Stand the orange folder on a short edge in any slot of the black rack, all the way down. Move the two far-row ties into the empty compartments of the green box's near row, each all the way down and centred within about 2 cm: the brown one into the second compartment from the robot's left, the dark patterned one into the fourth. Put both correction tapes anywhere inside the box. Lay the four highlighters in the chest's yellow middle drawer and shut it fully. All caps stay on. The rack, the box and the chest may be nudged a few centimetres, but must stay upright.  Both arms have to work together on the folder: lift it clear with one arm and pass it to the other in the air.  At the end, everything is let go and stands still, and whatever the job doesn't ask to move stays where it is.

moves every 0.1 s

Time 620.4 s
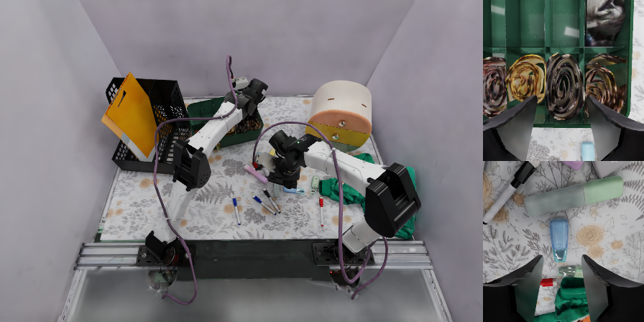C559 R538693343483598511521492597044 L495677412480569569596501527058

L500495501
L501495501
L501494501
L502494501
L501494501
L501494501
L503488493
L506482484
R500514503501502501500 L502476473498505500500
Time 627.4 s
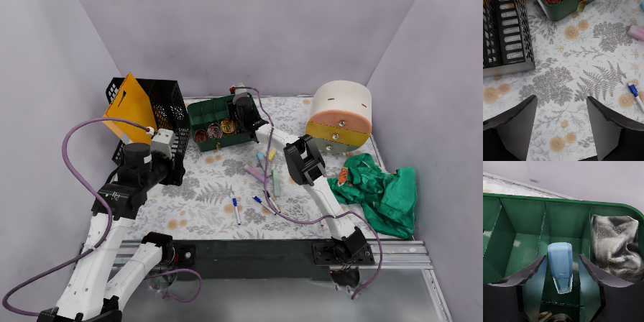C559 R486690439467524591594497535037 L444656341522559578596500473058

R498485502504500503500
R498485502504500503500
R498486501504500502500
R498486501504500502500
R498487501503500502500
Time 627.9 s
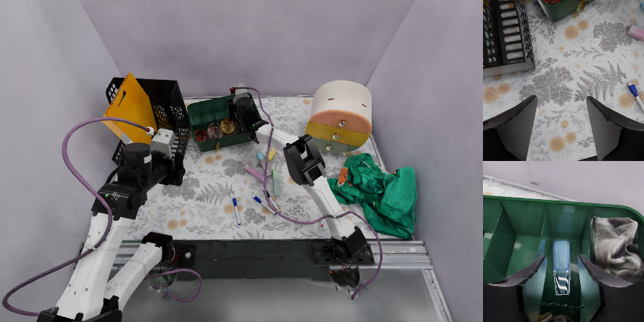C559 R486690439467522592594498535036 L444656341522559578596500473058

R498488501503500502500
R499489501
R499490500
R499492500
R500493500
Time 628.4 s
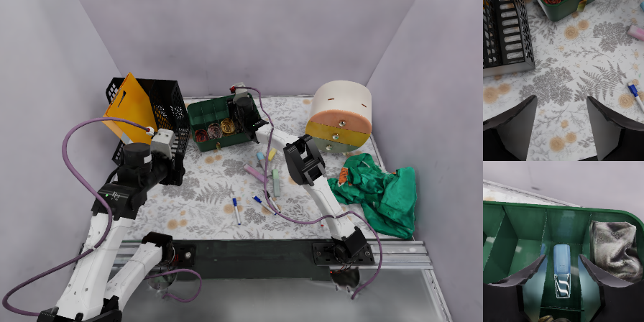C559 R486688439466520592594498535036 L444656341522559578596500473058

R500494499
R499494499
R500495499
R500495499
R499495499
R500494500
R499493500
R499493500
R499493500
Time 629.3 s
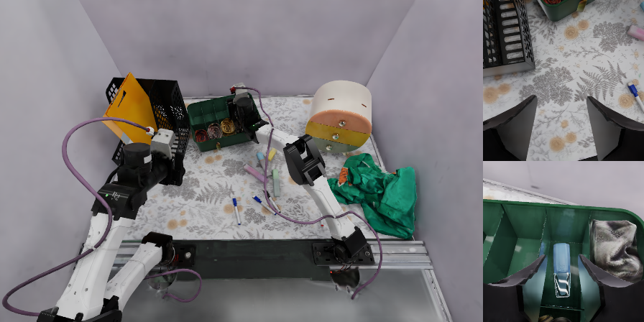C559 R486689439467520592594498534036 L444656341522559578596500473058

R503484492499500499500
R506477484497500497500
R520477466489499492540
R533479453482497488540
R548493439475496484536
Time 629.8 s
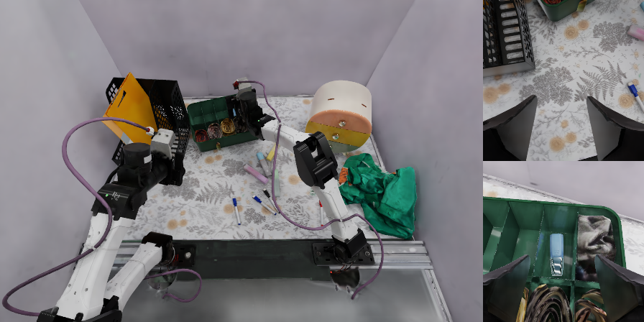C559 R491679432468526591594497534075 L444656341522559578596500473058

R556506431471494483508
R563524429469495482505
R567537428468495482500
R566545427468496482500
R564545425468496484500
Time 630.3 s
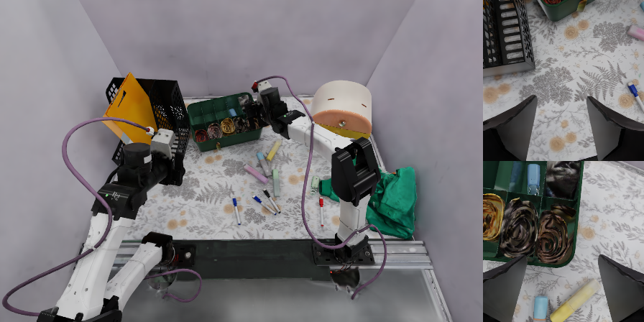C559 R513673408472553580593492537082 L444656341522559578596500473058

R562541424470497486500
R561538423471497487500
R562537423471498488500
R561537423471499489500
R560540423470501491500
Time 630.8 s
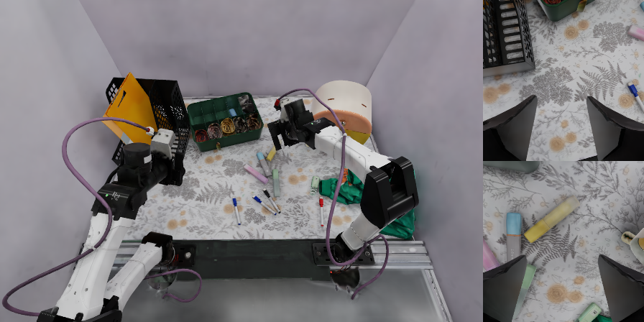C559 R539679380482577562592491538082 L444656341522559578596500473058

R560542421469503492500
R557543425468505494500
R554542428468507496500
R543537444473507498500
R533533457477506499500
